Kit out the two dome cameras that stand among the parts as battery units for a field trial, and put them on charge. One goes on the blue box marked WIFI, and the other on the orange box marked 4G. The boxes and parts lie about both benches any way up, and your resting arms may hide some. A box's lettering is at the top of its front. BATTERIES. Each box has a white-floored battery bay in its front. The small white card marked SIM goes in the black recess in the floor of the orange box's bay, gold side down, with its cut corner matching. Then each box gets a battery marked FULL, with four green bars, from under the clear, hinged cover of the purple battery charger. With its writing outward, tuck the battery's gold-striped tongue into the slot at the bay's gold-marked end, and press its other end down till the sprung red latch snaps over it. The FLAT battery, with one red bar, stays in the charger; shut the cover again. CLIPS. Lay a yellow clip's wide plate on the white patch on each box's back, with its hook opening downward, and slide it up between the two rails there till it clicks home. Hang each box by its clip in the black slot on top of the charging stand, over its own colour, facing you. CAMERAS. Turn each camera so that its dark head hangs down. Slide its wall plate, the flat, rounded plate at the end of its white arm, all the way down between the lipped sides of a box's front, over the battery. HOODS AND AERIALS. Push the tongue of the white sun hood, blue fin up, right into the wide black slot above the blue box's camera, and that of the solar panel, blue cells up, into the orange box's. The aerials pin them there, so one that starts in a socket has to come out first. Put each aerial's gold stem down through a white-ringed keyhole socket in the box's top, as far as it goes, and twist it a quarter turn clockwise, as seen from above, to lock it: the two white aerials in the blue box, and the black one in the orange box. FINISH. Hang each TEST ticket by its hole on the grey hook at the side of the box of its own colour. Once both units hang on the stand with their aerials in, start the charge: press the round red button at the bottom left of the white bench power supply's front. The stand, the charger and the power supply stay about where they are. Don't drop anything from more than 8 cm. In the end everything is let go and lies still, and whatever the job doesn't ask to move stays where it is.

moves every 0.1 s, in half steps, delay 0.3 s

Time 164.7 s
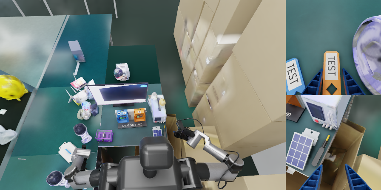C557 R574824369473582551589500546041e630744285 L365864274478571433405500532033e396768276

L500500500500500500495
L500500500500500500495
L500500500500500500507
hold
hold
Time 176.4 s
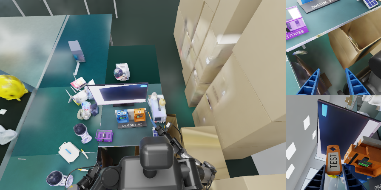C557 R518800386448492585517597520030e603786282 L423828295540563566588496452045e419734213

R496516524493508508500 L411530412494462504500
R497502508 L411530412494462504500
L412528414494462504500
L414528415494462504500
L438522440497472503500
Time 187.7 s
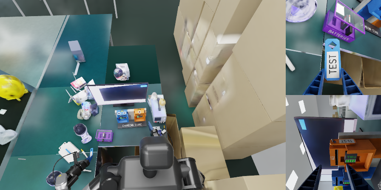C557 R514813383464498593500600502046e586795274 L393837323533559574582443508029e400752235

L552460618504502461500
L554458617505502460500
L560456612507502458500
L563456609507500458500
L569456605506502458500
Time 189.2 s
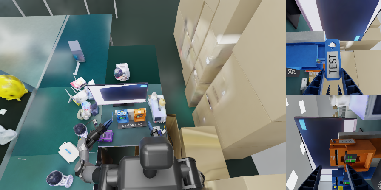C557 R514813383464498593500600502046e586795274 L433812392565500576501400499029e407779289

L504498501
L510496501502498501500
L513498500
L511498499
L508498501
L508500501
L508502501
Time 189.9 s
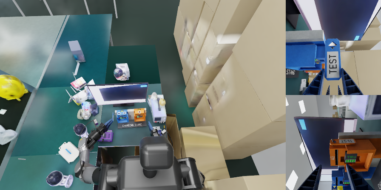C557 R514813383464498593500600502046e586795274 L435812392565499576501400498029e407779287

L510502501503498499500
L510502501
L511502499
L508500501
L508502501
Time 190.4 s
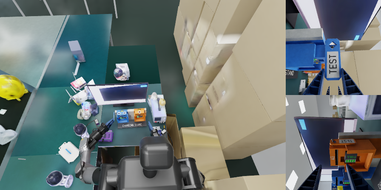C557 R514813383464498593500600502046e586795274 L437812392564499576501400498029e408780287

L508502501
L511502499
L509502499
L504504499
hold
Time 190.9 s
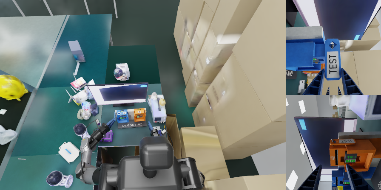C557 R514813383464498593500600502046e586795274 L439812392564498577500400497029e408781286

hold
hold
hold
hold
hold
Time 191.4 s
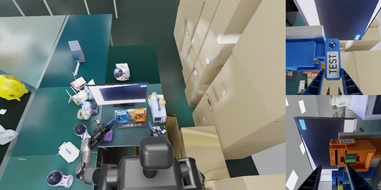C557 R514813383464498593500600502046e586795274 L440812392564498577500400497029e409781286

hold
L500500500500500500517
L500500500500500500517
L500500500500500500511
hold
hold
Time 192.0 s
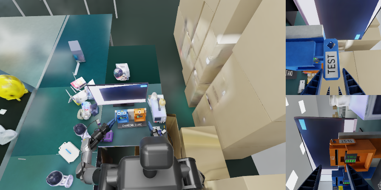C557 R514813383464498593500600502046e586795274 L440812392564498577500400497040e409781286

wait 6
L482500477
L462500456
L429506441496488499500
L412508435494476498500
L406518448482458498500
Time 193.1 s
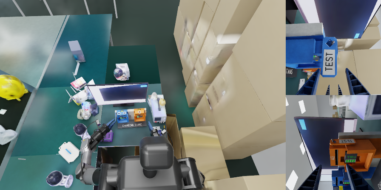C557 R514813383464498593500600502046e586795274 L439812389565498576500400497046e408781283

L406522465471446499500
L418520469462448500500
L423520471455450502500
L431514473451456507500
L437514473449460508500
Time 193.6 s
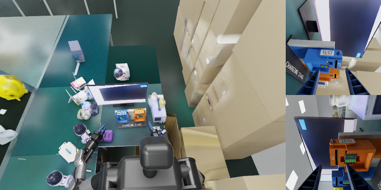C557 R514813383464498593500600502046e586795274 L417816378537511592498401513046e403775261

L442514477447462508500
L447518476445464507500
L449516477444468505500
L449512481444468505500
L447510482444468503500
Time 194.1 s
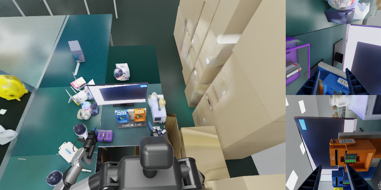C557 R514813383464498593500600502046e586795274 L399821372498554584488417554046e392753256

L448506485446468499500
L445504488446466493500
L452502493447466487500
L456504494449466481500
L456508494449466475500
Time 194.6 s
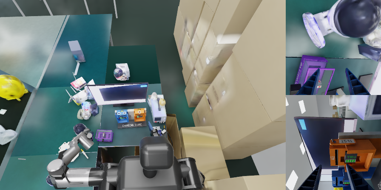C557 R514813383464498593500600502046e586795274 L384827365477589540467454583046e386733279

L469504498465474478500
L485502501480482485500
L494500500490492492500
hold
hold
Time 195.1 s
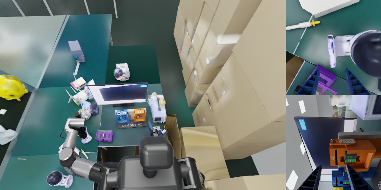C557 R514813383464498593500600502046e586795274 L373829361488599496442496581046e392744299

hold
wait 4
L498522499
L497544497
L496556494
L496556494
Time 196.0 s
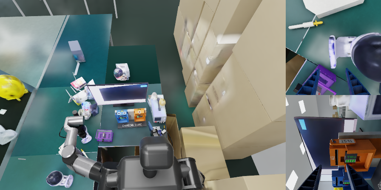C557 R514813383464498593500600502046e586795274 L372829362490599493440500580046e395746304

L495546496
L495538496
L495530496
L497526497
L496520499
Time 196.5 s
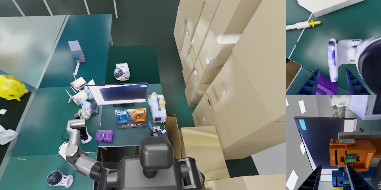C557 R514813383464498593500600502046e586795274 L372841361491599493440500580046e397752305

L496514499
L497508501
L496506501
L497504501502498501460
L497500501502498501460
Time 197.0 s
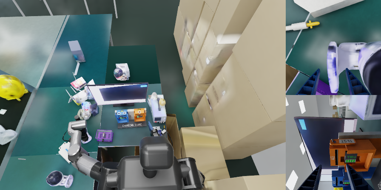C557 R514813383464498593500600502046e586795274 L371847360491599493440500580046e399755307

L498500499500500500468
L499500497500500500482
L499500497500500500482
L499500497500500500482
hold
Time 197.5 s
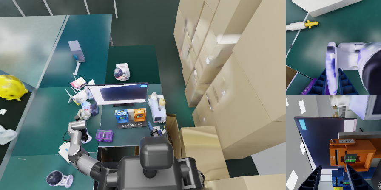C557 R514813383464498593500600502046e586795274 L371847361491599493440500580020e399755307

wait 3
L500480500
L500460500
L499450504500500500486
L497446508502500501486
L499466510504500501485
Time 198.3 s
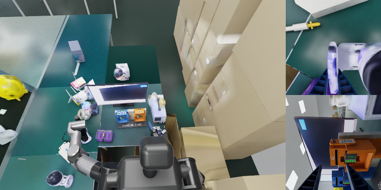C557 R514813383464498593500600502046e586795274 L371845359491599492440501580016e398754306

L499486510
L500498506
L499494508
L499494510
L497496509
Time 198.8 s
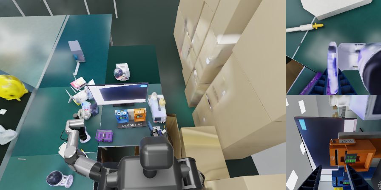C557 R514813383464498593500600502046e586795274 L371838359491599492439501580016e396750304

L497496508
L501498504
hold
hold
hold
hold
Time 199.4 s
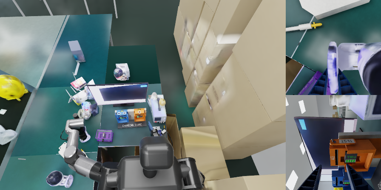C557 R514813383464498593500600502046e587795274 L371837360490599493439500580016e396750303

hold
R510474501496490501500 L514476509504506501490
R520448502491480501500 L528454518508514503490
R537430510491480501511 L548424526513524504490
R528434503492478499511 L534450513507516504490
R531408502487466500506e646390594 L538440519509518503490
R535382503478454495510 L554422522513526504490
R540366507477448488509 L572400536522534505490
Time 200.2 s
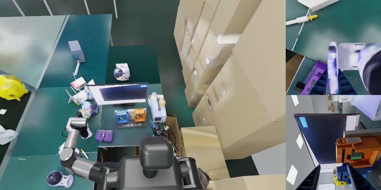C557 R518805384453505588499600494053e597787276 L378827365488599501448493585016e392745299

R535368503473446480516 L579408530522534505490
R536372506471448478512 L581410529523536501490
R525394508476458477518 L587414529525538500490
R522422509480474479513e484392524 L549450516516522501490
R522414505471468472507e476424534 L556454514517524499490
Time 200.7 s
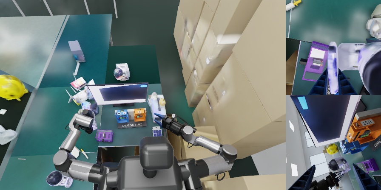C557 R525778382422527557511595469072e627741301 L394806372487597520472478593016e389735294

R507418498464466461514 L581444516525534495490
R487422496460470455514 L608430523534542492490
R439470482471482467508 L609446513537540491490
R406518473480492479500 L615458508540542488490e492494460
R424542469488494492500 L620476501540540486490e493522458
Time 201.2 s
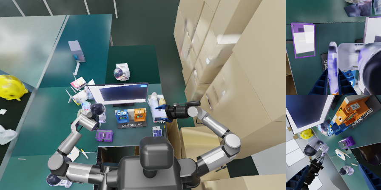C557 R529762380422559519543574449096e621717312 L414790378498590543498457590016e387729288

R452530480497496501500 L623488496542538482490
R482518492 L626506487543536478490
R493508496e499514504 L625516484545532477490
Re501512503 L624534476544528475490
L623544471543526472490
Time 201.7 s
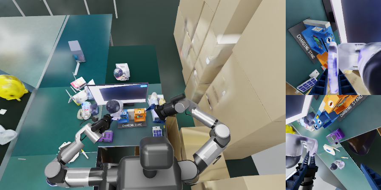C557 R513765375428569506555562444100e611715325 L445781381529566570519425563016e386733278

L616556467539522471490
L612562467538518473490
L607570464537514472490
L605574461537512472490
L577558471525508481490
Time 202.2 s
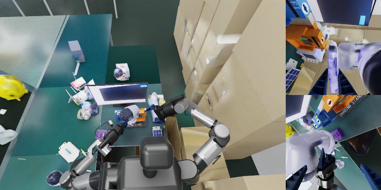C557 R513766375428569506555562443100e611716326 L475789376557524579511403521016e396766268

L553538480515506488490
L523512493509502492490
L511504497
L504496499
L503496497
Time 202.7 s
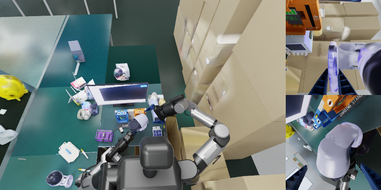C557 R513765375428569506555562443100e611716326 L494802370564495576496400496016e410784267

L503496497
L503496497
L503498499
hold
hold
hold
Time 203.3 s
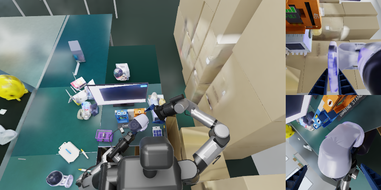C557 R513766375428569506555562443100e610717326 L494802370564493576495400496016e411784268

hold
R485516499
R469532498
R462542494500502500500
R462540494
R468534494
R472528495502500501500
R479522499
R482520496
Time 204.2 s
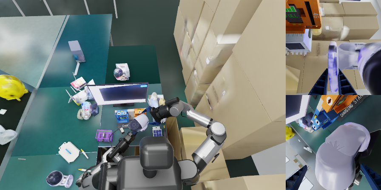C557 R506773375428569508554562443100e607719329 L495802370564493576495400496016e411785268

R487514500
R489512501
R493508502
R496506501
R499504502500500500469
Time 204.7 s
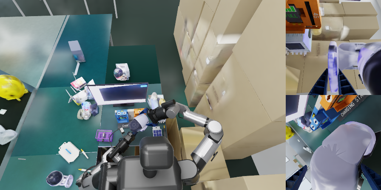C557 R501777375428569509553563443100e605720332 L495802370564493576495400496016e411785268

R500502500500500500469
R500502500500500500482
R500502500500500500484
R500502500500500500484
R500502500500500500484
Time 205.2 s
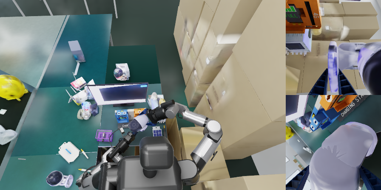C557 R500778375428569508553563443087e604721333 L495802370564493576495400496016e411785268

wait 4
L501498498500500500527
L501498498500500500527
L500500500500500500521
R497494501 L497508501
R498494499 L498506499
R497496501 L500504500
R497496501
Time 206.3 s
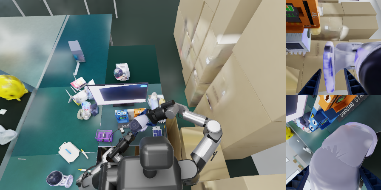C557 R500779375428569508554562443087e604721333 L495801369564493576494400495041e411785268

R499496502
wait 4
L492502491
L485502482
L480502477
L480500477
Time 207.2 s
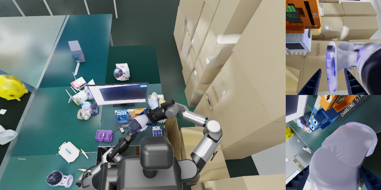C557 R500779375428569508554563443087e604721333 L494802369564493576494400496041e411784267

L482500479
L487500487
L489498490
L487498487
L485498487
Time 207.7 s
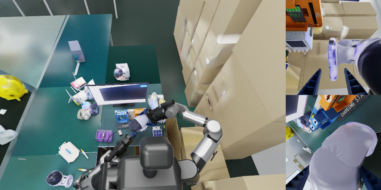C557 R500779375428569508554563443087e604721333 L491803364564493576494400496041e408781263

L487498487
L489498490
L490500491
L490498491
L492498491
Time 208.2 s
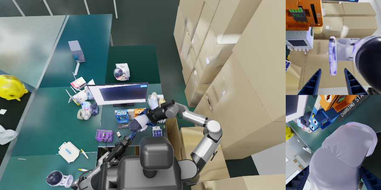C557 R500779375428569508554563443087e604721333 L488803361564493576494400496041e406779261

L492498493
L492498493
L492498493
L492498493
L492498493
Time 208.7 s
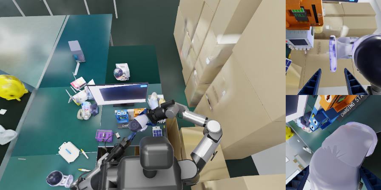C557 R500779375428569508554563443087e604721333 L486803359564493576494400496041e405778260

L494498492
L494498492
L492496493
L492498493
L493498496
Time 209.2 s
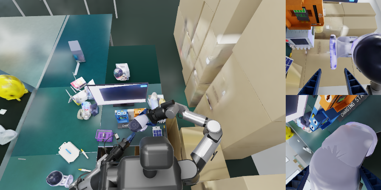C557 R500779375428569508554563443087e604721333 L485804357564493576494400496041e404777258

L497498497
hold
hold
hold
hold
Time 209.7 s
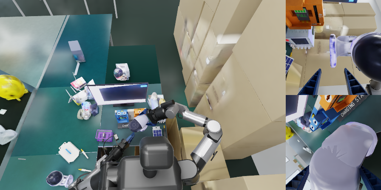C557 R500779375428569508554563443087e604720332 L484803356564493576494400496041e403774257

R499500483513494494490 L474500483497504509500
R499502466527486488490 L452502467496506518500
R490506448544478481490 L418508448494510530500
R483510444554474478490 L400510433491514535500
R470514444559468475490 L391512428490514537500
R463520454559468475490 L393512429492514537500e466360499
R449530464559468475490e441520544 L392512426491514539500
R441536474557468474490e424540553 L390512426491514539500
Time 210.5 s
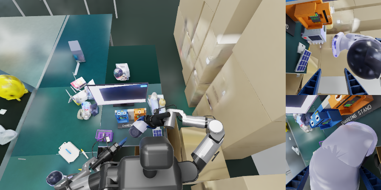C557 R498780367437574524569568475087e603714332 L466804344570511570516401500041e391752256

R427546484554468476490 L390514426489514539500
R420552495556470476490 L405516437489510532500
R452538493530482485490 L436514452491508522500e510456495
R444544503530482485490 L421512440491510527500e517470440
R420552531551476479490 L394512433493510535500
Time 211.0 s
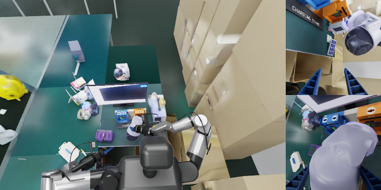C557 R484787363444567548583548530087e585718341 L439806327570539560548412501041e387719262

R397570531554472476490 L382510430493510540500
R397576538552474477490e386586496 L385508428493512540500
R426556533537484485490e428576489 L387508429491512539500
R456542517520492492490 L387508429492512537500
R479520508510496495490 L387506429492512537500
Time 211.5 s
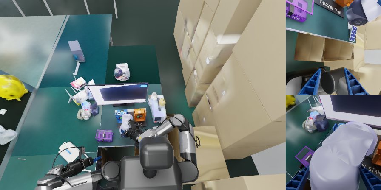C557 R464799370443554562579515560087e560729346 L416809311562561549570429500041e391709254

R492508499 L387506429491512539500
R499502497e511520499 L388506430492514537500
Re513522498 L387508429492514537500e509502480
L387508427492512537500e508506475
L388506430494512538500
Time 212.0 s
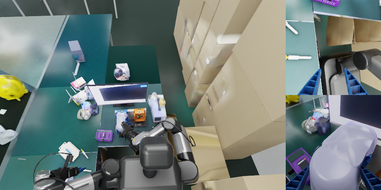C557 R456806373443549565575501566087e550739345 L387811292542583537590457494041e395704249

L388506430492512537500
L389506428492512537500
Re511516499 L418506448495508528500
Re511518499 L448504466496504518500
L477502486499502508500
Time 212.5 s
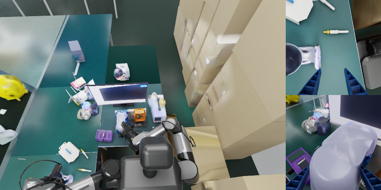C557 R456806373443549566576501566087e551741345 L359813274516595527598488483041e396705245

L492500493
hold
hold
hold
hold
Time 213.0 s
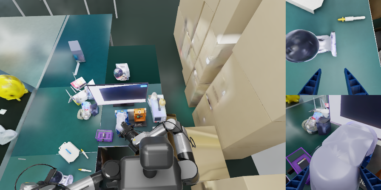C557 R456806373443549565575501566087e552743345 L349814268506597525598499480041e396706244

hold
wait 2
R501504503497498501490
R501506504
R502508507497498503490
R502508507
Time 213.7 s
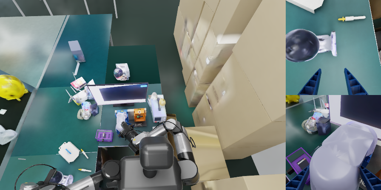C557 R456806373442549565575501566087e553743344 L349814267506597525598499481041e396706244

R504510508
R503512505497498501490
R501512504e513514498
R504512506497500501490
R501510503
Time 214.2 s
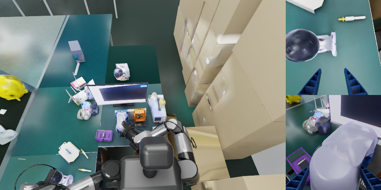C557 R456807375440549563574504567087e555744345 L349814267506597525598499481041e396706244

R500510500
R500512500
R499514497
R499514497
R499514497
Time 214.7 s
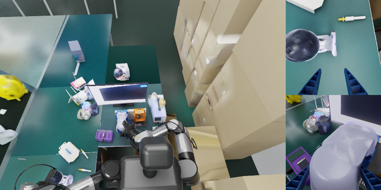C557 R456809376439549563574505567087e556746344 L349814267506597525598499481041e396706244

R499514497
R499514497
R497514497
R499514497e504520495
R499514497e504520493
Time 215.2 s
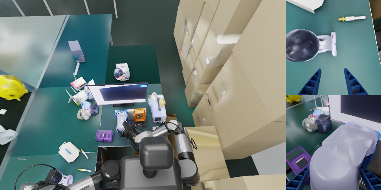C557 R456812376440549563574505567087e556748344 L349814267506597525598499481041e396706244

R499512497
R499512497
R497512497
R497514497
R497514497
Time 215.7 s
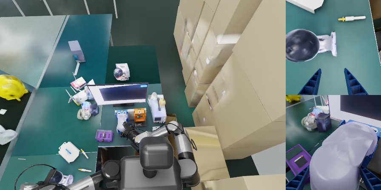C557 R457815376440549563574505567087e557751343 L349814267506597525598499481041e396706244

R499514496
R499514496
R497514497
R497514497
R499514497e504518493
